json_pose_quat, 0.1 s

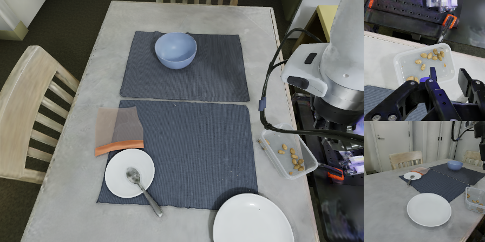R 279 101 207, -35 -2 -94, -18 98 5, 35. Camera 560 297 595, 4 -46 -89, -100 -7 0
{"arm": {"position": [0.279, 0.101, 0.207], "rotation": [0.179, 0.093, -0.979, -0.008], "gripper": 0.035}}

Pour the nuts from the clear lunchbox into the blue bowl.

{"arm": {"position": [0.288, 0.131, 0.174], "rotation": [0.224, 0.116, -0.968, 0.012]}}
